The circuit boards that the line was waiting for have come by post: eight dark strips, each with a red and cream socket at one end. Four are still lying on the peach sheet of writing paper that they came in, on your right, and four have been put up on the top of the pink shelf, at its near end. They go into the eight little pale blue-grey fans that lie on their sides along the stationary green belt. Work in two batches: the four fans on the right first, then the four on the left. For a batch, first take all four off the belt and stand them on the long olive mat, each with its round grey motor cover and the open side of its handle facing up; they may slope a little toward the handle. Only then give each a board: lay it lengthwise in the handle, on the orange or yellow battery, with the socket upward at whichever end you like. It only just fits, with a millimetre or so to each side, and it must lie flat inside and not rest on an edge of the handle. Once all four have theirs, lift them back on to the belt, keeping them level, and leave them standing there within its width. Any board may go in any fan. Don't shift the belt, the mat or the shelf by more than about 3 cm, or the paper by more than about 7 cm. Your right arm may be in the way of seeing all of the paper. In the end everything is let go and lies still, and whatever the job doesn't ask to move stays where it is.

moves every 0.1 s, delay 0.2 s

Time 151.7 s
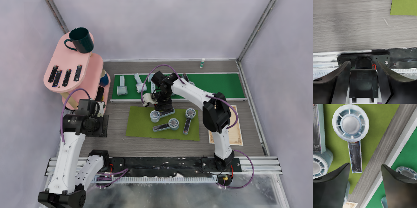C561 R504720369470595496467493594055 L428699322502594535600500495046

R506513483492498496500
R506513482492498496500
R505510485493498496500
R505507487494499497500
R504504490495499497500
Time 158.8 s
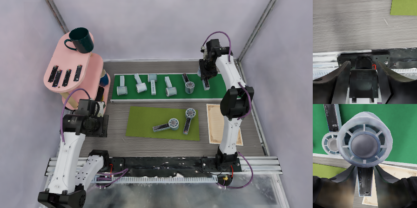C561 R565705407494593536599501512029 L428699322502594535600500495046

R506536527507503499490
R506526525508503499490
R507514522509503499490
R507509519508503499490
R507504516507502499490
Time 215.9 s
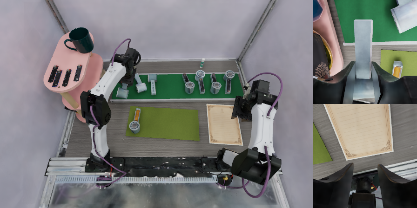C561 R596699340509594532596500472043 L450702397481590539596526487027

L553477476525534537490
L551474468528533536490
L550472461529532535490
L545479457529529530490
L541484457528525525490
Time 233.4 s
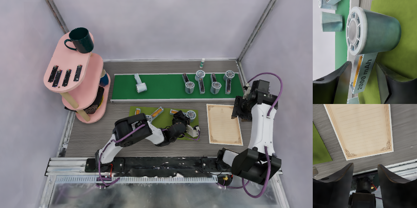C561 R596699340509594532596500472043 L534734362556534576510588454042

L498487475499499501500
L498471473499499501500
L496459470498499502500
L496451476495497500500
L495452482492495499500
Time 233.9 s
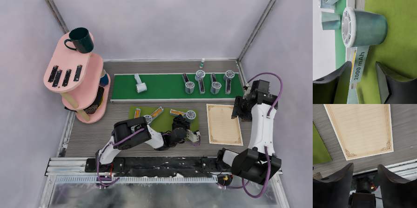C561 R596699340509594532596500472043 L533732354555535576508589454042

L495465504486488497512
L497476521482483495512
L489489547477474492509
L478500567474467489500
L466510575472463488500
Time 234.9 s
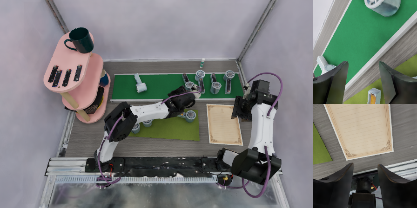C561 R596699340509594532596500472043 L524713387519551584562560449054

L430510538477458480500
L425510530477457480500
L421507523480456480500
L421503520482455479500
L427505514486459480500
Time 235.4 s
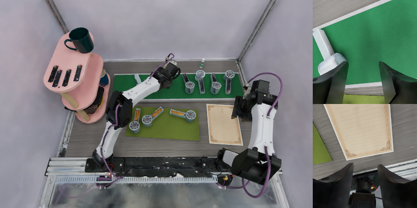C561 R596699340509594532596500472043 L501712411494565576592533479054

L435507510489463481500
L452513501491473486500
L467516498493481489500
L484519491493489494500
L494521486492495496500
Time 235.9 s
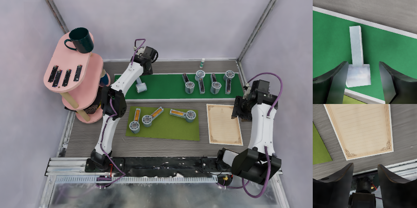C561 R596699340509594532596500472043 L471711425475574562596510527054

L500520484492498498500
L502514486493500498500
L503505491496500498500
L504502492497501498500
L503502492497500498500
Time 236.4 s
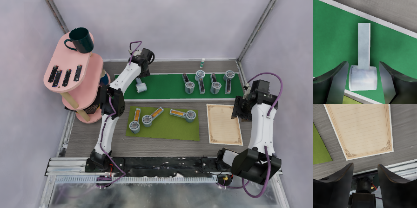C561 R596699340509594532596500472043 L466716424472578556593508536054

L503502492496501498500
L502500493497500498500
L501499494
L501498495
L500497496
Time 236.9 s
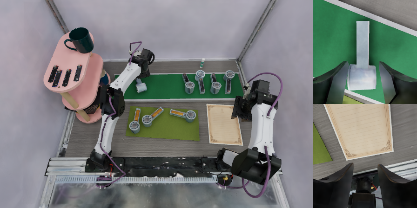C561 R596699340509594532596500472043 L467717424473579555593507536054

L499496499
L499495501
L500495502
L501495502
L501496502
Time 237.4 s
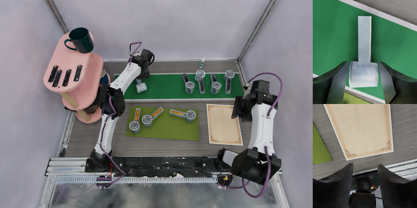C561 R596699340509594532596500472043 L466718422473581553593508536054

L500497502
L500497502
L500498501
hold
hold
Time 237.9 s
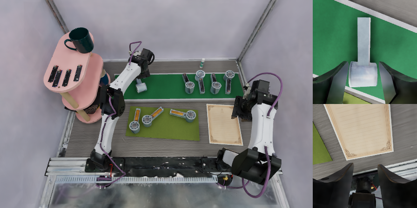C561 R596699340509594532596500472043 L467717422474580553593507536054

hold
L500502504501501500500
L501505507502501500500
L500513510
L500522511
L496531509
L493538507
L491535505497501502500
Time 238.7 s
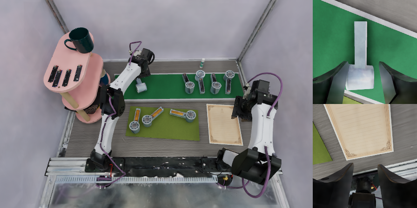C561 R596699340509594532596500472043 L467718424475579556593504536054

L491528505497501502500
L494521505
L495521503497501501500
L496522501497501501500
L496521501497501501500
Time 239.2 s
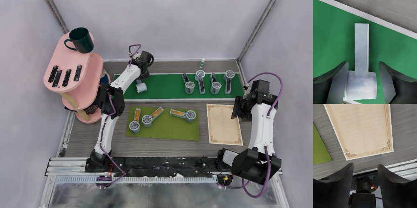C561 R596699340509594532596500472043 L466722425474579556593505536054

L496522500496501502500
L496520500496501502500
L496519500496501502500
L497513500
L499505500
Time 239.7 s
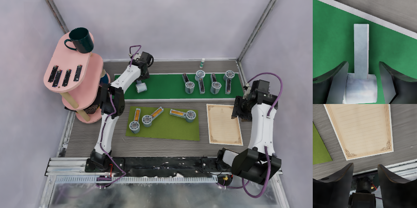C561 R596699340509594532596500472043 L466725426474579555593506536054

hold
L501497500
L501497500
L501497500
L501497500
L501498500
L501498500
L501498500
L501498500
L500498500
L500498500
L501498500
L500498500
L500498500
L500498500
L500498500
L500498500501500499460
L500498500501500500460
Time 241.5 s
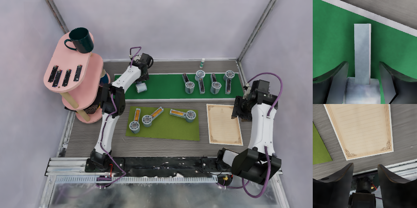C561 R596699340509594532596500472043 L465728426473580554593508535054

L500498500501500500469
L501498500501500499485
L501498499501500499485
L501498500501500499485
L500495496498500500490
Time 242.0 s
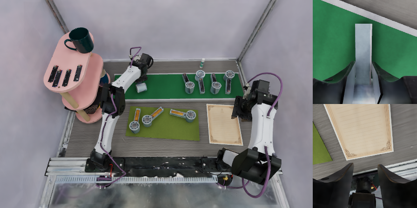C561 R596699340509594532596500472043 L465728426473580554593508535027

L498492492496500501490
L503479494497503502490
L509466497499505502490
L525453500503514503490
L539448499506522505490
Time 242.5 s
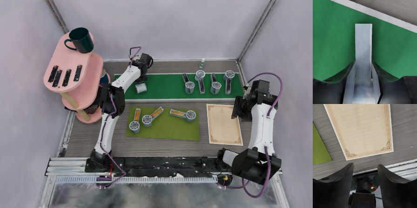C561 R596699340509594532596500472043 L464727424473581552594509534027

L556455486506535509490
L567455477508543512490
L570455468511549514490
L570455466515552515490
L566460463517552516490
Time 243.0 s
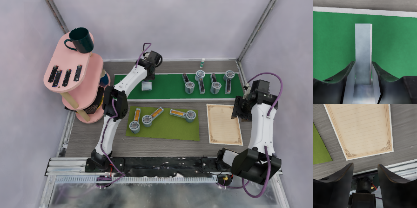C561 R596699340509594532596500472043 L482715419487578562599515502027

L563464463519552517490
L559466460522552517490
L555467456524551516490
L551465452527550515490
L549462450530550513490
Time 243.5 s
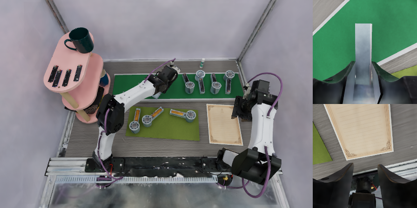C561 R596699340509594532596500472043 L505708397516570570575538446027

L545461447532549512490
L541462444534548511490
L535464442536546510490
L531465439538545508490
L526473442537541505490
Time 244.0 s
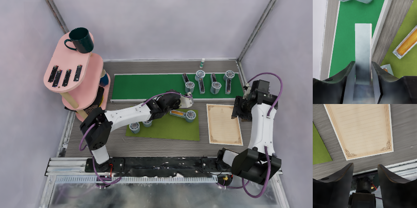C561 R596699340509594532596500472043 L517704369547558567522565428027

L523480445536537502490
L520496458530528499490
L518510468524522496490
L517525484517513494490
L516537494512508493490
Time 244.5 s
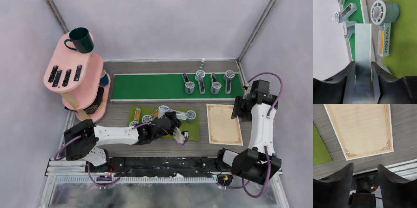C561 R596699340509594532596500472043 L520707344571545554482586453027

L514544500507504494490
L511542501505503494490
L511527502505502493490
L512516503505501492490
L512506503504501492490
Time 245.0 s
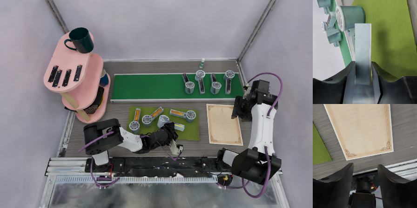C561 R596699340509594532596500472043 L519730340573545551473588461027

L510502502504501493490
L508501501503501495490
L507501501502501496490
L507501501502501497490
L506501500502501498490
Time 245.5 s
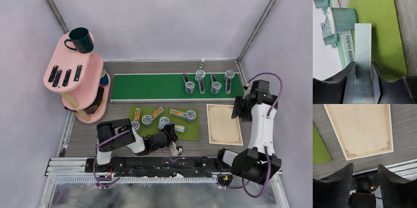C561 R596699340509594532596500472043 L520735341575541552476590462027

L506501500
L506501500
L506501500
L505501500
L504500500
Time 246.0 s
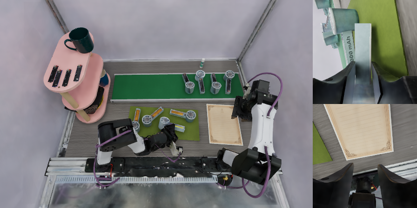C561 R596699340509594532596500472043 L520735341576540552477590464027

L503500500
L503500500
L503500500
L502500500
L502500500
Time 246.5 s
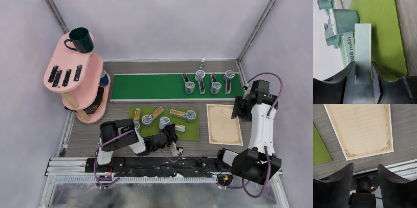C561 R596699340509594532596500472043 L521735341576539552478591465027

hold
hold
hold
hold
hold
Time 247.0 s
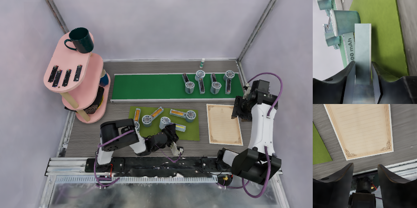C561 R596699340509594532596500472043 L522735341576538552478591465027

L499501500499500500516
L499501499499500500516
L499501499499500500515
L498500499
L497499498
L496498497
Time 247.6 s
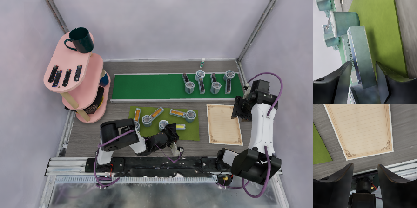C561 R596699340509594532596500472043 L522735341577539551478591464042

L495498493501498500500
L493498490
L490495485501497502500
L485493484500495503500
L482483481500495505500
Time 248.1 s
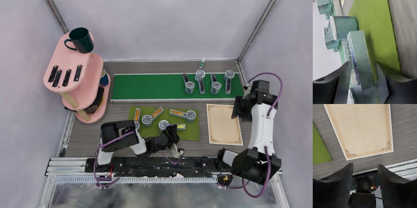C561 R596699340509594532596500472043 L523735338578539550477591464042

L482476479499495506500
L482470486497492505500
L482468494494490505500
L484467516489484503500
L486465532485479501500
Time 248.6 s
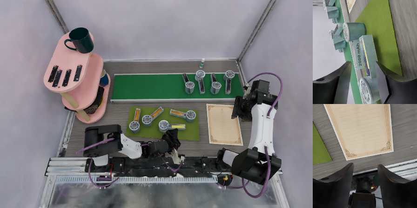C561 R596699340509594532596500472043 L523725329578539548478590463042

L479465553481473498500
L470468566478468497500
L459470567477467496500
L454469561477468494500
L447467551477470492500
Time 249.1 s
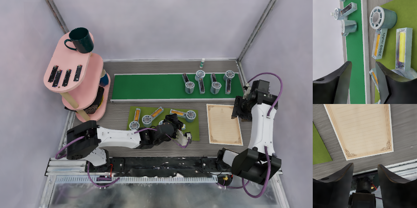C561 R596699340509594532596500472043 L521704345566542561499583444042

L442465546478471491500
L436462538479471489500
L432462531479471488500
L427462521480470487500
L424462514480470487500
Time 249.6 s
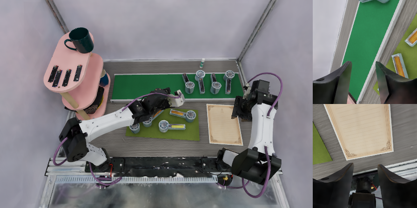C561 R596699340509594532596500472043 L503685369547549574537565433042

L422464503481470486500
L420465496482470485500
L419467484482470484500
L420467477483469484500
L422469466483469482500
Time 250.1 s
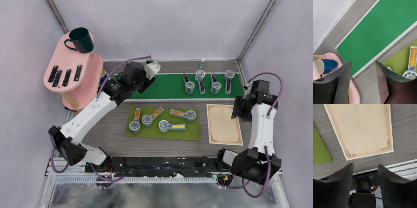C561 R596699340509594532596500472043 L476665379528554579573542446042

L425471458484468482500
L432476454484471482500
L439478454486474482500
L446484469487480484496
L450489484488485487500
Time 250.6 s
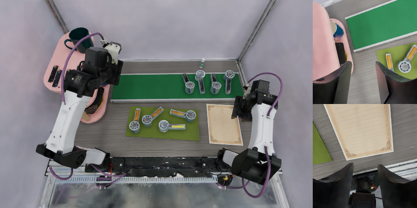C561 R596699340509594532596500472043 L446647372510559580596515477042

L448495508491492491500
L446502527492497495500
L444507530494500498500
L446506526496502500500
L460503514499503502500
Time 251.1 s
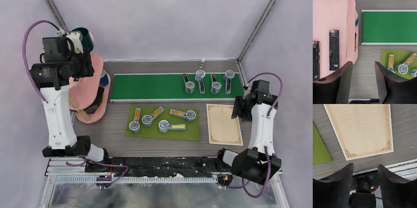C561 R596699340509594532596500472043 L421638373500562579600499501039

L471500505500503502500
L488501500500504502500
L494501499499504502500
L498504500498503502500
L498505500498503501500
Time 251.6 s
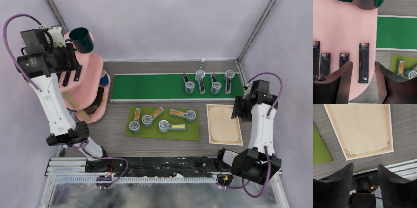C561 R596699340509594532596500472043 L407637378498561579600498504039

L498506500497502501500
L498507500497502501500
L497506500497501501500
L498505500
L498503500
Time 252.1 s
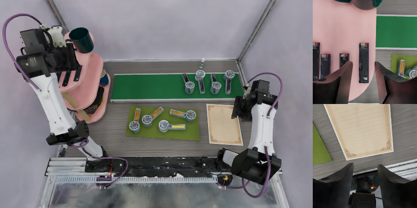C561 R596699340509594532596500472043 L407637378499562579600499502039

hold
hold
hold
hold
L500500501501500500500
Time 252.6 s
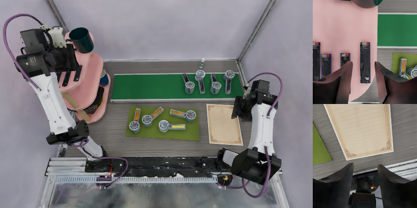C561 R596699340509594532596500472043 L406638378499563578600500501039

L500499501
L500500500
L500498500503500501500
L501500499503500501500
L501498499504500501500
L501493498506500502500
L501491499507500502500
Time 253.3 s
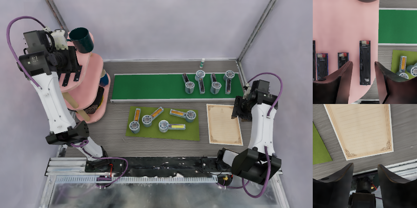C561 R596699340509594532596500472043 L406642378500566575600499501039

L501493499507500502500
L501494500507500502500
L501495500506500502500
L500495501506500502500
L500496502506500502500
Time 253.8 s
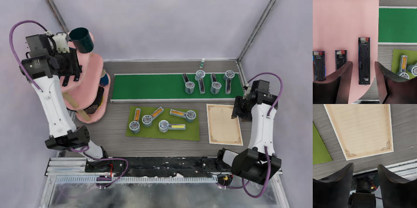C561 R596699340509594532596500472043 L407645377500566575600499501039

L500498502506500502500
L500498502506500502500
L500497502507500502500
L500498502506500502500
L500501502504499501500
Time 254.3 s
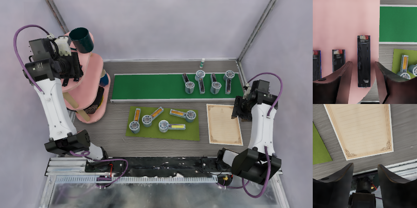C561 R596699340509594532596500472043 L407648377500566575600499501039

L500504501
L500506501
L500506500
L500506500
L500506500
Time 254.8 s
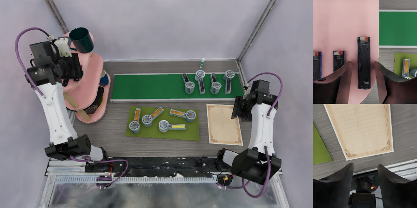C561 R596699340509594532596500472043 L407648377499561579600500501039

L500506499
L500506499
L500506499
L500506499
L500506499
